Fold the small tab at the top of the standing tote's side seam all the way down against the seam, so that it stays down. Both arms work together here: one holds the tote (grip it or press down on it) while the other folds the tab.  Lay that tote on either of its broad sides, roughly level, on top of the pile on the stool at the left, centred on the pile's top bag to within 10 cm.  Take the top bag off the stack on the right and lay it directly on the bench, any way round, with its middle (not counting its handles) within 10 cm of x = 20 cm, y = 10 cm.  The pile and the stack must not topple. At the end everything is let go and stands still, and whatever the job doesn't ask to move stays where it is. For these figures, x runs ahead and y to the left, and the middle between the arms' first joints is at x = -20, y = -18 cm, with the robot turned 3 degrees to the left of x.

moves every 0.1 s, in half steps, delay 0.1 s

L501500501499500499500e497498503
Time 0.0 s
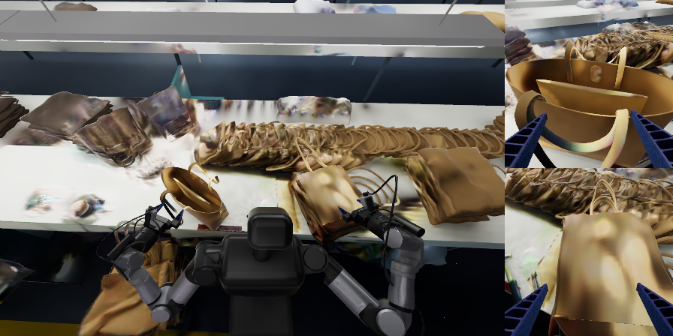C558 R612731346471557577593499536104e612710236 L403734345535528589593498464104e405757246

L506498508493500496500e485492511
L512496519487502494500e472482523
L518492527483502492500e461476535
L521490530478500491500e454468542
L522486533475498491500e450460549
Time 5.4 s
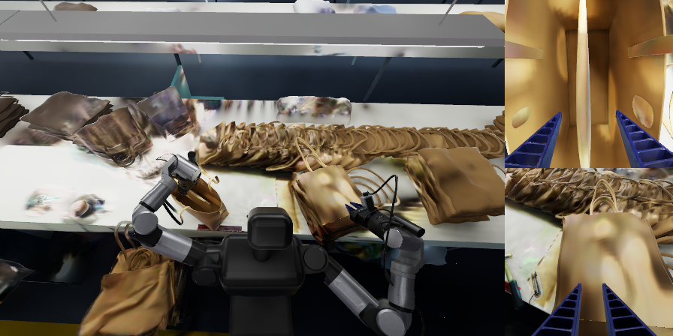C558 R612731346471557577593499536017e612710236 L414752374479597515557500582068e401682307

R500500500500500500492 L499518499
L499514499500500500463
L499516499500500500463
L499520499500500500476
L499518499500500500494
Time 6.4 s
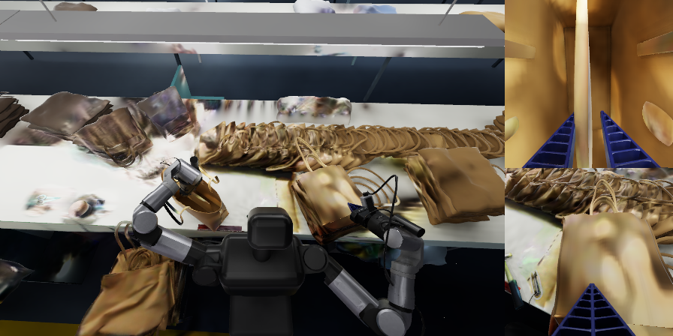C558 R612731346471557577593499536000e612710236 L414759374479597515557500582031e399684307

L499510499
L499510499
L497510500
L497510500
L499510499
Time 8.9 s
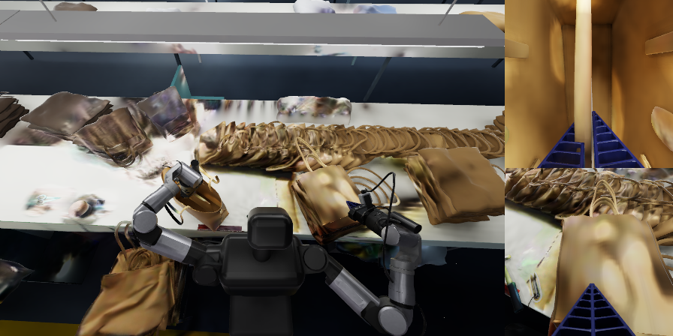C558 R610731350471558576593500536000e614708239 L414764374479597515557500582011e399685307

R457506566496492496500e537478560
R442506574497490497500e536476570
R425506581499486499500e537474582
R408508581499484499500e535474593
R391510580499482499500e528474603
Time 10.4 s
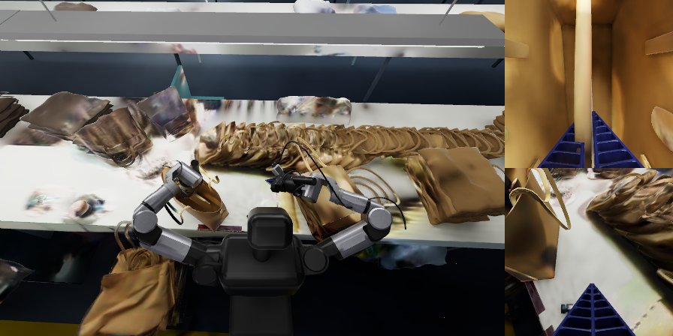C558 R510741380429555543558513580000e616693317 L414764374479597515557500582010e399685307

R348522394486464512500e431504580
R366520386486466512500e432506570
R386518384485470511500e434506559
R409516389485472508500e439506547
R428512401488476508500e447506538
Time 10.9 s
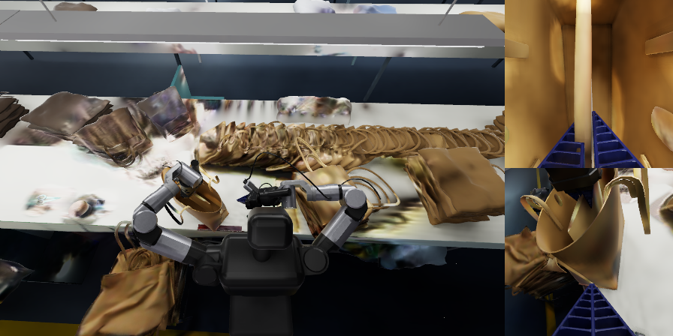C558 R475746353414550513531529590000e599694336 L414764374479597515557500582010e399685307

R446508417489480506500e456506528
R464508435492484503500e467504519
R481504464494492500500e481502510
R494502486e493502505
R498500496
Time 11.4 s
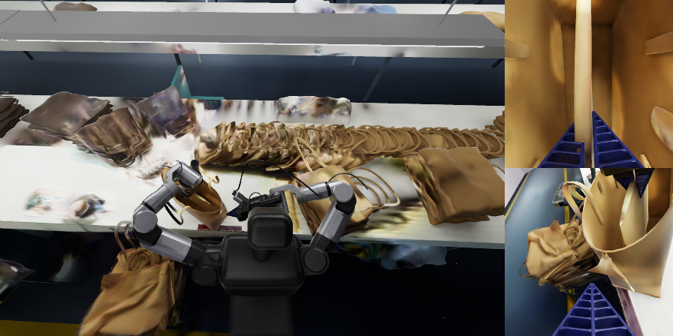C558 R465748337412547498518537591000e590695342 L414764374479597515557500582010e399685307

hold
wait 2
R492506503
R486510509
R485512511
R489508509
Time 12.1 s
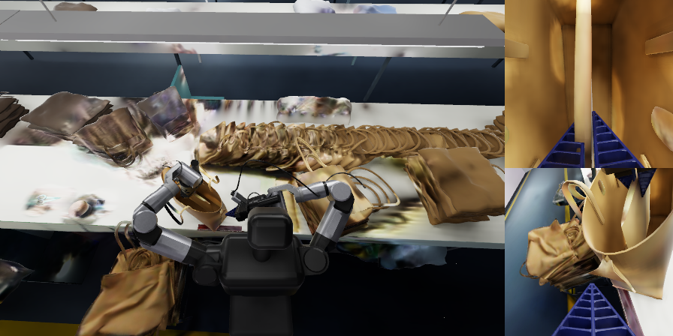C558 R463749338412548498518537591000e588696343 L414764374479597515557500582010e399685307

R491508508
R489508509
R489508509
R491506508
R495504506
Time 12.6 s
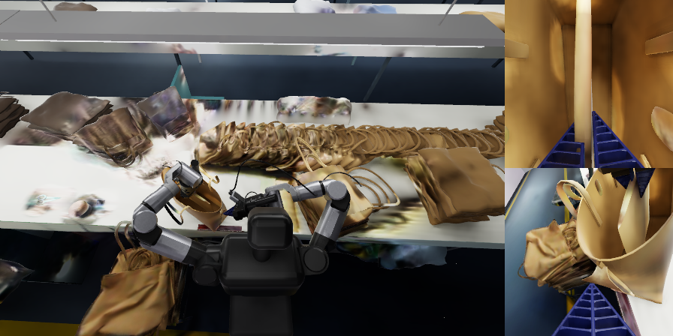C558 R460751340412548498518537591000e585697344 L414764374479597515557500582011e399685307

R495504506
R492506506
R492506506e490492502
R495504506e492492500
R495504506
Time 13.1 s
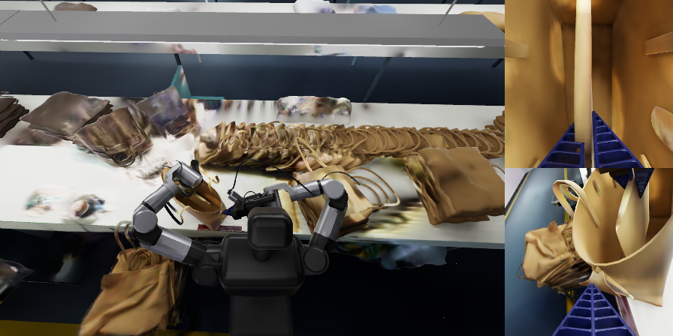C558 R458752341412547498518537591000e583697345 L414764374479597515557500582011e399685307

R493504505
R493502505
R493502507
R493502507
R493502507
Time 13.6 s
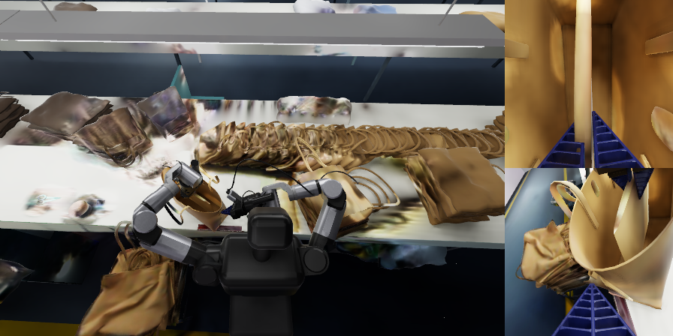C558 R457753342412548498518537591000e582697346 L414764374479597515557500582011e399685307

R493500505
R493500505
R493500505
R496500504
R497498506
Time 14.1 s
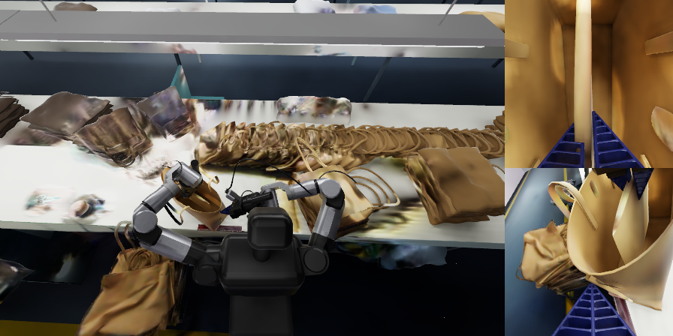C558 R456753342412548497518538591000e580698346 L413765374479597515557500582011e399685307

R499498504
R499498504
R499498504
R499498504
R499498504
R499498504
R499498504
R499498504
R499498504
R499498504
R499498504
R514496515497506500500e517506496
R554496532490516496500e556520488
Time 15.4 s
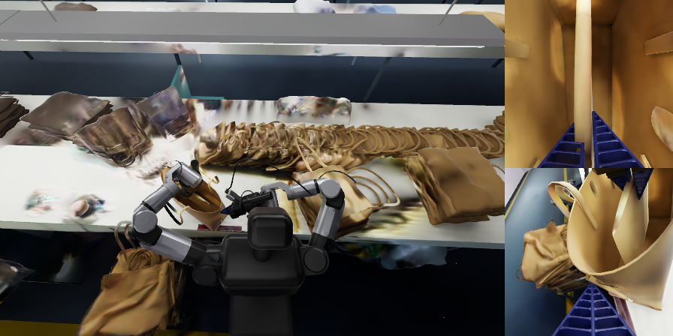C558 R456753343412548498518538591000e583699345 L413765374479597515557500582011e399685307

R607502542479526487500e600534469
R646512529472528480500e622538448
R659522505472524477500e620534433
R644526484478516477500e597522431
R594520479486508485500e560512449
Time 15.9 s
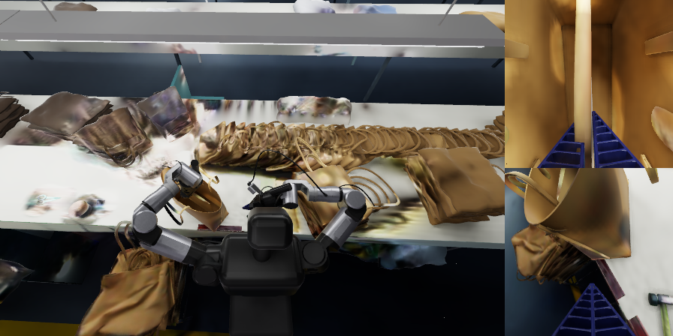C558 R487757349421561504543550575000e604705336 L413765374479597515557500582011e399685307

R538508488494502495500e523504478
R508502497
hold
hold
hold
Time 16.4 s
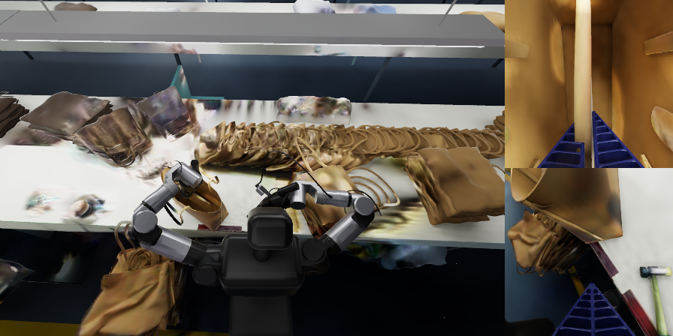C558 R496758346424565503547551572000e611707330 L413765374479597515557500582011e399684307

hold
L494492495496502502490e506494503
L481468483486506506490e517478502
L462432471478508510490e531458498
L454398464478508510490e540444488
L460382461482508505490e541442475
L470390462489506501490e537450471
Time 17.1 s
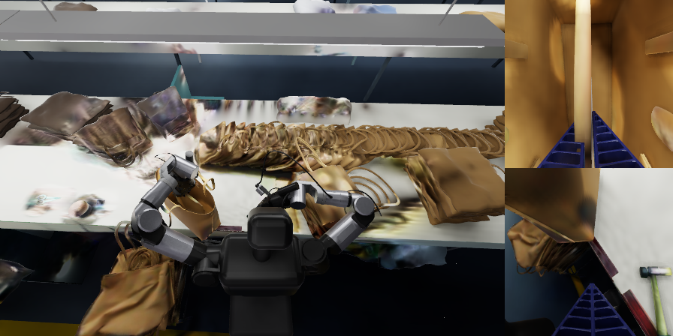C558 R496758346424565503547551572000e611707330 L407750364475597498563518575010e405677306

L482422476496502499490e524468476
L490464493e511486488
L495490503
L496496504
L497496506
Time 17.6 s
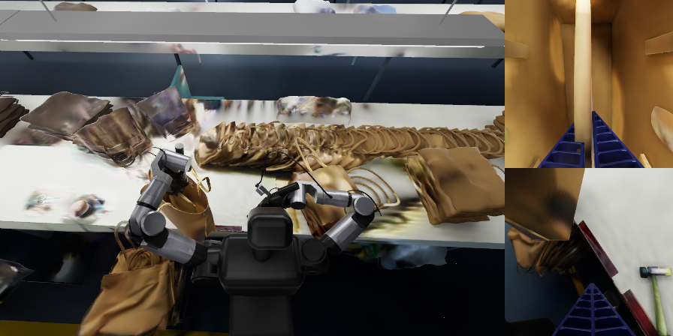C558 R496758347424565503547551572000e611706330 L405738359476597494565521573010e409671303

L497496506
L496498504
hold
hold
hold
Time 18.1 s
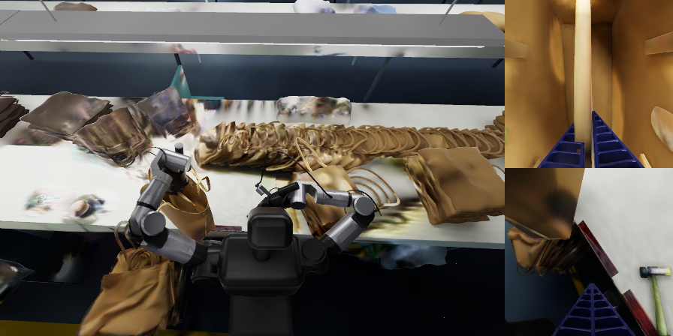C558 R496758347424565503547551572000e611706330 L404738360475597495565520573010e409671303

hold
L497504500499498501490e500500500
L488512495497496506490e500502506
L475528489491492510490e502504513
L462544477482488517490e503508524
L449556467479484524490e503512532
L443562459476484527490e503516535
L436568451473486530490e502520542
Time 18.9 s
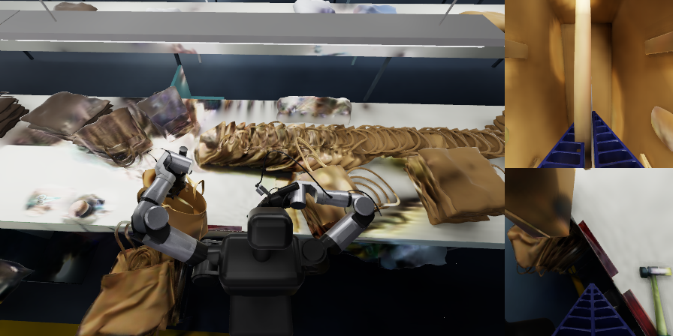C558 R496758347424565503547551572000e611706330 L395745356463591483553536577010e410673307

L429570442469486534490e501526547
L423570431467486537490e501534552
L421568424467488540490e500540554
L420566418465494542490e499548552
L421562411463498542490e496556553
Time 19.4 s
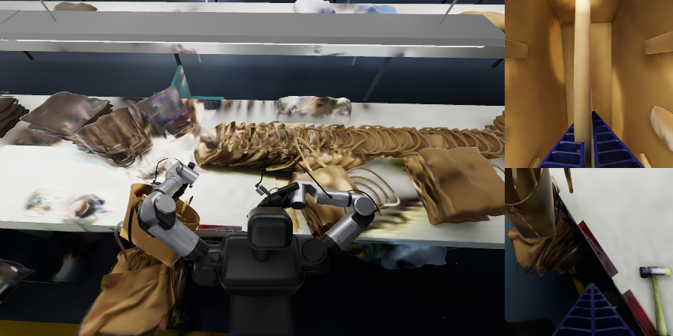C558 R496758347424565503547551572000e611706330 L376761342439568459527567570010e410680319

L427558408462502539490e494564551
L431556406464506537490e491570546
L437552403464510535490e489576539
L443550398463514529490e488582532
L450550396464516522490e486584525
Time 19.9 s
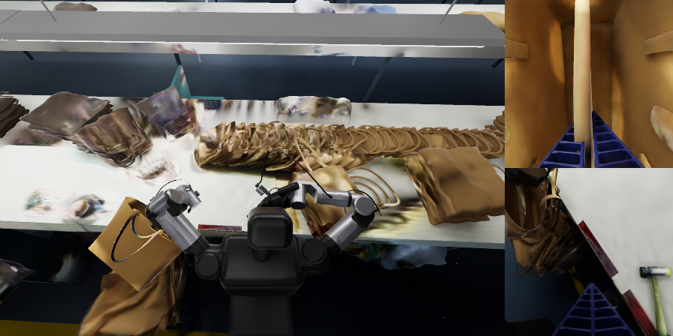C558 R496758347424565503547551572000e611706330 L358775322419530450503588548010e409696330

L457548395467518516490e485586516
L463546392468518512490e484588509
L471544388469518507490e483590501
L481542386470516503490e483588492
L490538386472514499490e484582485
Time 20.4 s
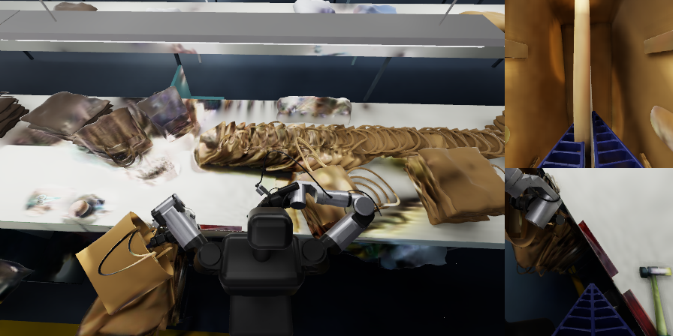C558 R496758347424565503547551572000e611706330 L348788299408509462498596526010e405717333

L495536388476512494490e485576481
L501530391478508491490e486568477
L504522394480506493490e486562474
L507516399483504492490e487556472
L509510412484502491490e490544475
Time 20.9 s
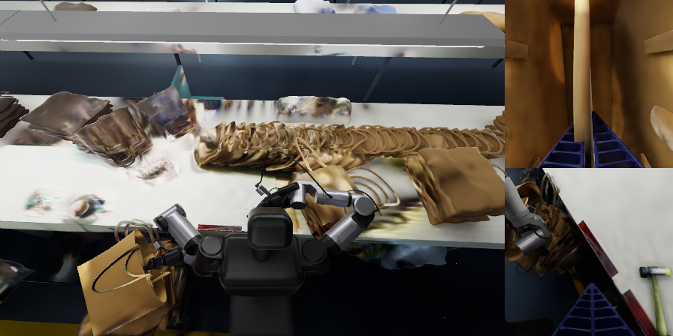C558 R496758347424565503547551572000e611706330 L347798276405510470507599512010e402733328

L510506426487500494490e492534479
L508498440490500496490e493526481
L506496460491498498490e495516488
L502492477494498500490e498508493
L499490483
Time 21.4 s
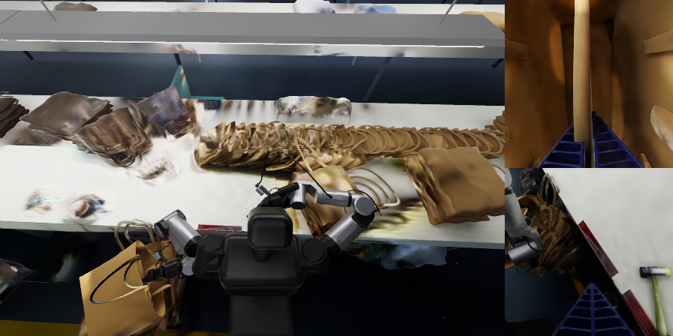C558 R496758347424565503547551572000e611706330 L349801264405514471513599506010e401740325

L499490483
L501490484
L501490484
L501490484
L499492489
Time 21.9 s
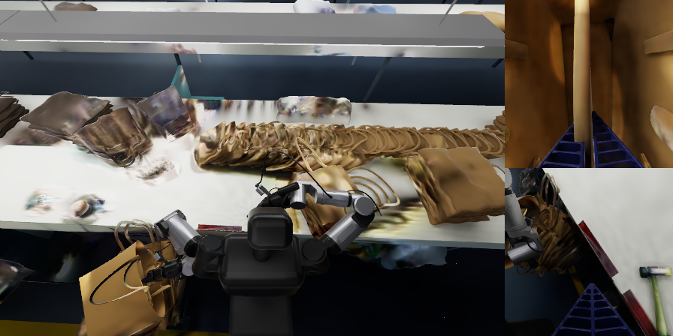C558 R496758347424565503547551572000e611706330 L349800263405514471513599505010e401740325

L500494494
L500496497
hold
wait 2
L500510500497500503490
L500520500497500506490
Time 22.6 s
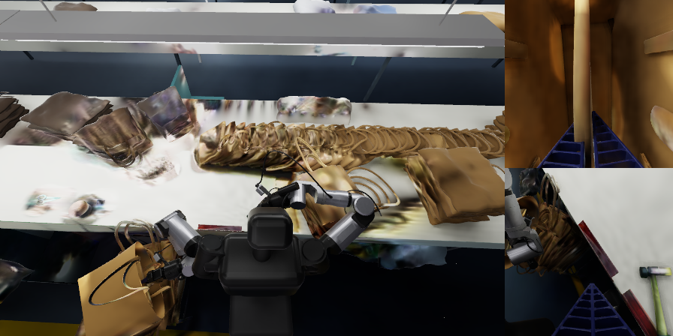C558 R496758347424565503547551572000e611706330 L349800262405512470512599504010e401741324

L500528503500502506490
L500524503500500506490
L499520501e519528503
L500520503500500503490e517526505
L500518503499502504490
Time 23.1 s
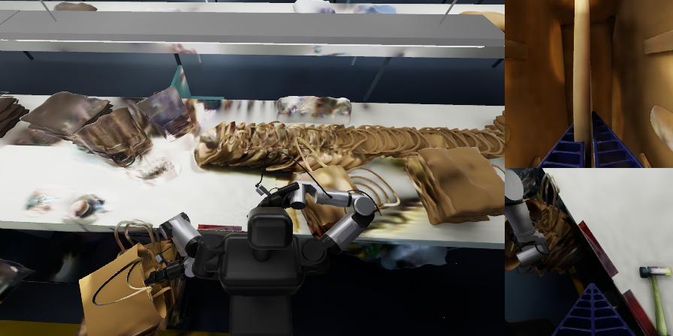C558 R496758347424565503547551572000e611706330 L349805262405507470507600502010e404748324

L499516501
L500516503500500503490
L500514503
L500514503499500501490
L501512501
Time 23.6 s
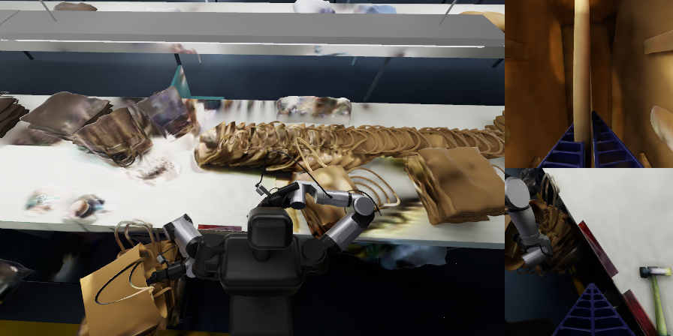C558 R496758347424565503547551572000e611706330 L349808262405504470504600501010e406753324

L501512501500500503490
L500512503
L500512503
L501512501
L501512501499500501490
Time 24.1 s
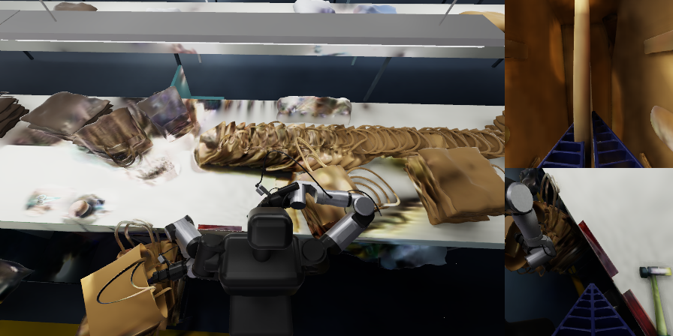C558 R496758347424565503547551572000e611706330 L349810262405502470502600501010e408756323

L500512500
L500512503500500503490
L501510501
L500512503
L500510503
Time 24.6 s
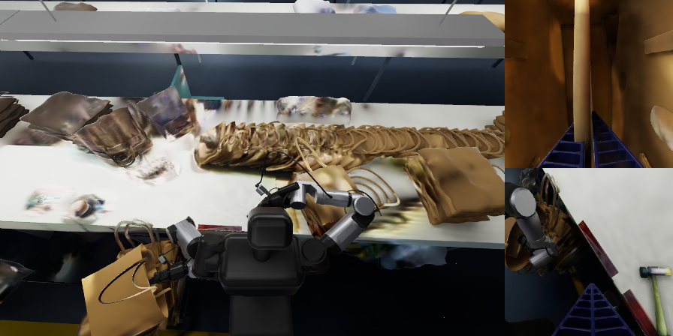C558 R496758347424565503547551572000e611706330 L349812262405500470500600500010e409758322

L501508501501500501540
L501506501501500501540
L500506503500500500540
L502508504501500499525
L503510503503500497512
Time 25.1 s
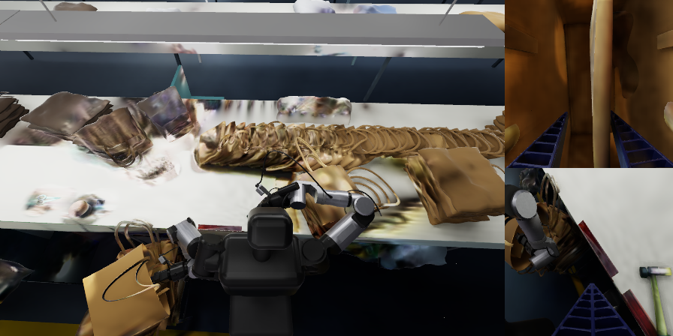C558 R496758347424565503547551572000e611706330 L349812262405498470498600499056e409759321

L503510503
L503508503
L501504501
L500504503
hold
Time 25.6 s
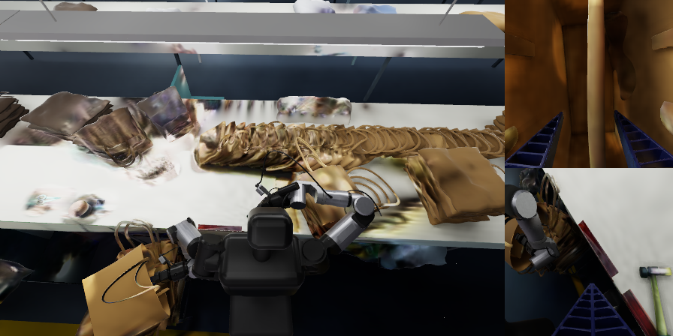C558 R496758347424565503547551572000e611706330 L349812262405499470499600500064e409759322

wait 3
L512500508500496497500e499490510
L542498522507488490500e496464529
L579498544513480479500e494430548
L607494564515480471500e495406557
L616490572515484465500e496398550
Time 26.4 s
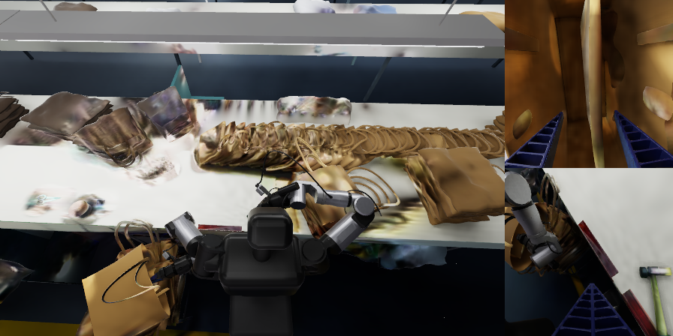C558 R496758347424565503547551572000e611706330 L360812267409510461509599505064e408751327

L604484564512490465500e498408536
L568486544510494477500e498436520
L528492520505498491500e499472507
L506498505
hold
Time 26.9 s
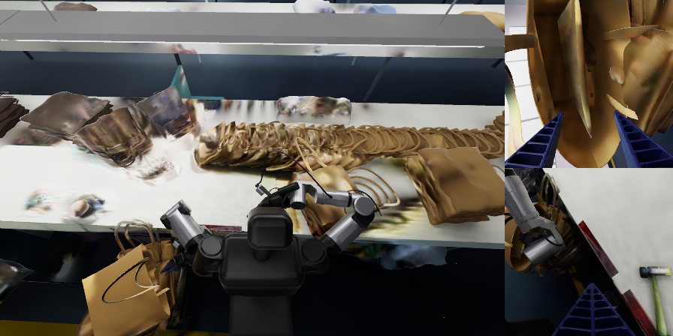C558 R496758347424565503547551572000e611706330 L377810278416531456527595514064e408735334

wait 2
R508500509501504499500e501494496
R530504538501512493500e509486487
R565506577501524487500e517476472
R604502615499538483500e525466458
R643490634496548483500e531462442
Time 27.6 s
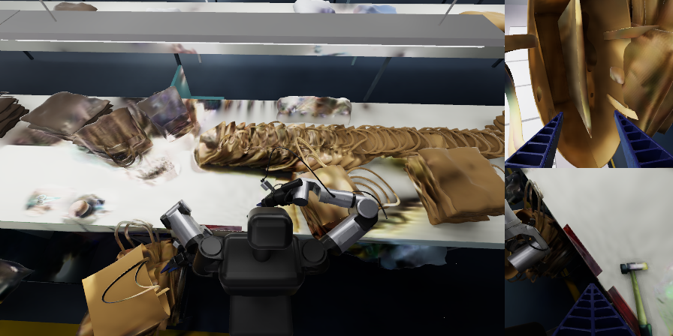C558 R505759357430570512559548566000e614703325 L377810278416531456527595514064e408735334

R683474640496558486500e536462427
R720454632495566490500e539466411
R748436607494570500500e537476399
R767422573495572512500e536490388
R778420532497574524500e535508381
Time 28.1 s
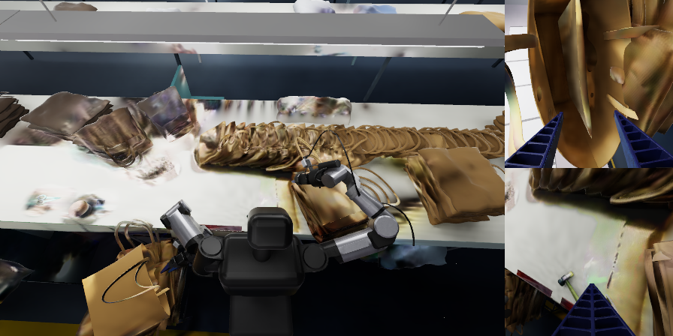C558 R559749388450576541586545522000e623696304 L377810278416531456527595514064e408735334

R771424488501572535500e529526378
R759440448504566544500e522546383
R732462418510558552500e514564392
R704486398516552557500e507576402
R672512389517546559500e500586416
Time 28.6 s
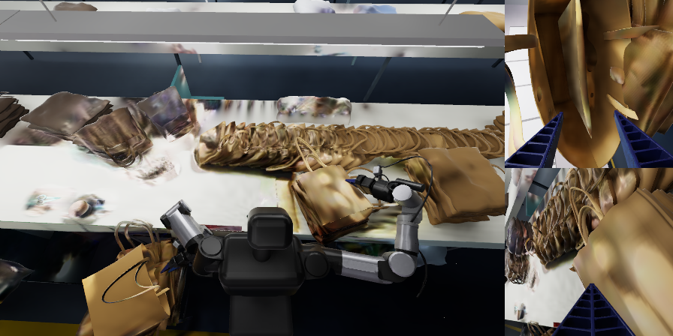C558 R624734377457556571562575478000e629706274 L377810278416531456527595515064e408735334

R640534389519540557500e493590432
R608548398521534551500e487586445
R579556412519528544500e484578458
R553554429515522535500e484568473
R533542451513516525500e486550482
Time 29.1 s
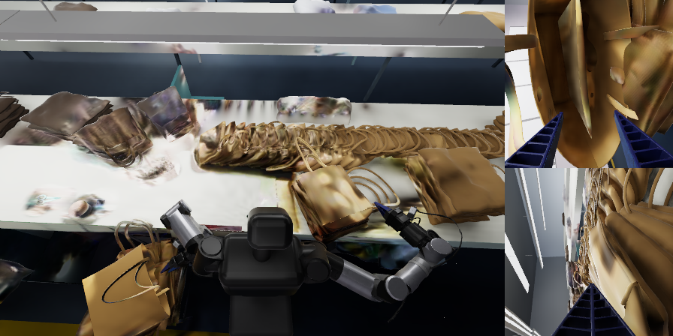C558 R653743351464523590515597481000e627726259 L377810278416531456527595515064e408735334

R516524474509508514500e491530492
R505512491503502505500e497512500
hold
hold
hold
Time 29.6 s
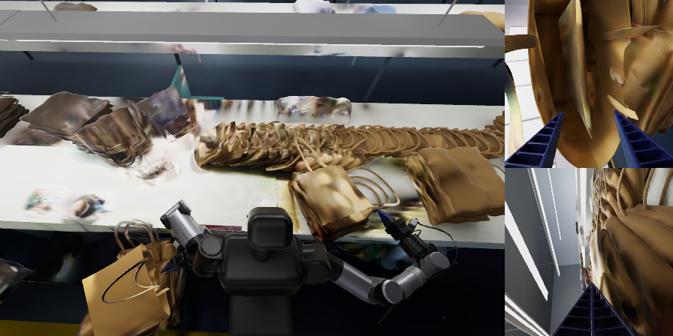C558 R657748346467516593505599485000e625732257 L377810278416531456527595515064e408735334

hold
R500510500500500500540
R501522499500500500540
R503530500500500500535
R503522500499500501515
R496518504499500501505
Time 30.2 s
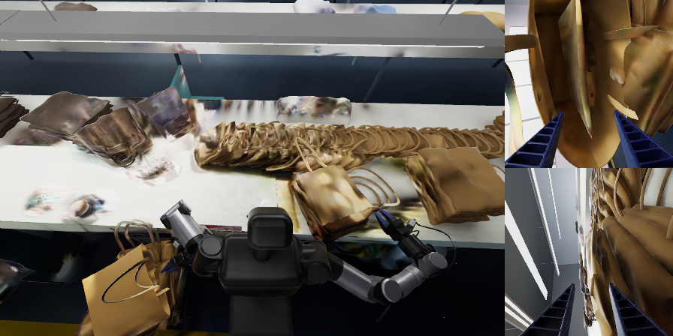C558 R657752346467515593505599486043e625734258 L377810278416531456527595515064e408735334

R491520513500498500500
R489518512
R487510515500496500500
R484508518
R483506522500496500500
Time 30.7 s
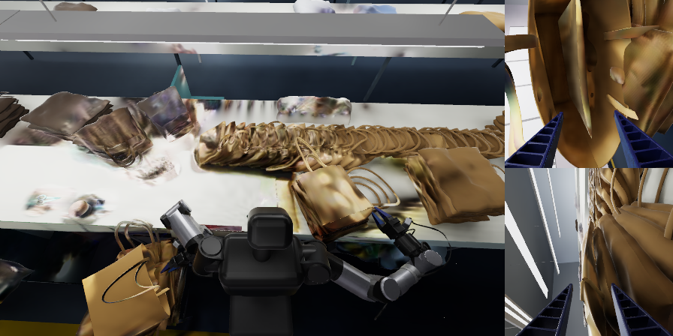C558 R655755349465515592505599486046e625736259 L377810278416531456527595515064e408735334

R485504516
R487504515500496500500
R487504515
R487504515499496499500
R488504513
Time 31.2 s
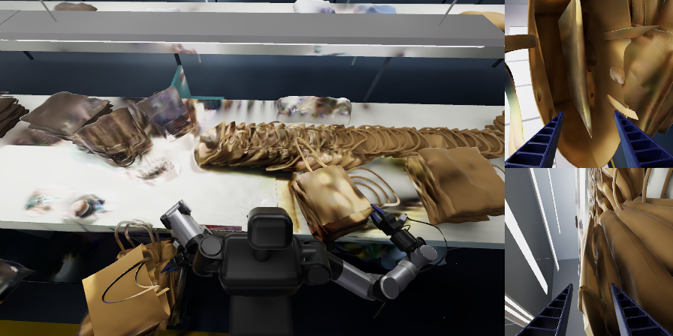C558 R651756353462515591506599486046e626737260 L377810278416531456527595515064e408735334

R489504512
R491504510499498501500
R492504506
R493502507500498500500
R493502507
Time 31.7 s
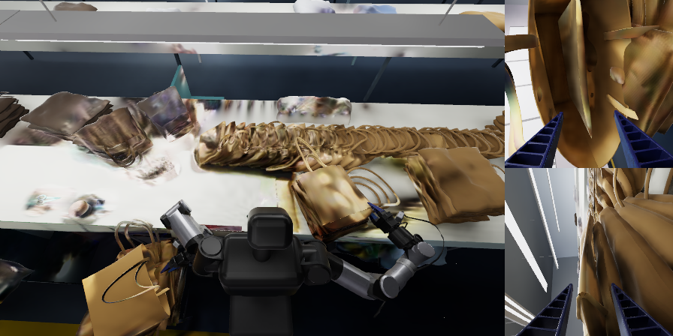C558 R649757355461516591506599486046e626737261 L377810278416531456527595515064e408735334

R493502507
R493502507500498500500
R495504506
R495504506
R495502506499498499500
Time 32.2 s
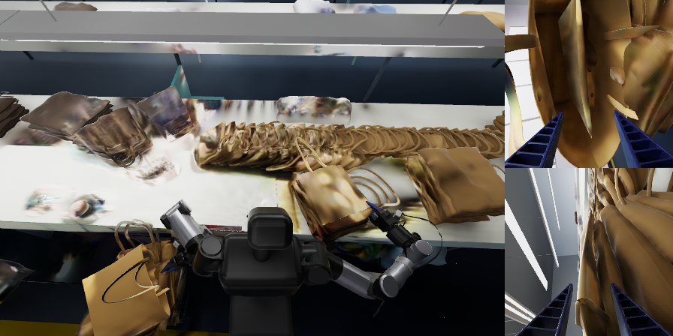C558 R648757357460515590506599486046e626738262 L377810278416531456527595515064e408735334

R493502507
R493502507
R493504507500498500500
R493502507
R495502506
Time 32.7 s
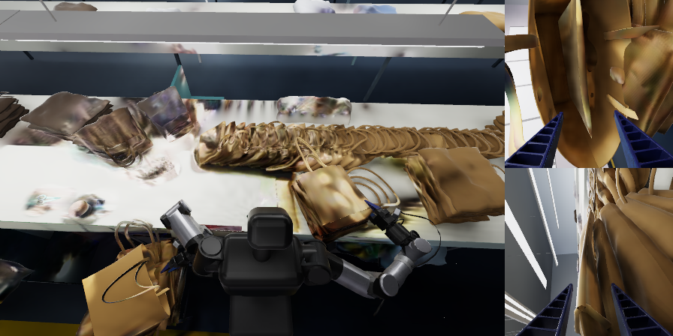C558 R646757359458516590507599486046e626738262 L377810278416531456527595515064e408735334

R497502503500498500460
R499502501500498500460
R500500500500500500468
R500500500499500499482
R500502500499500501482
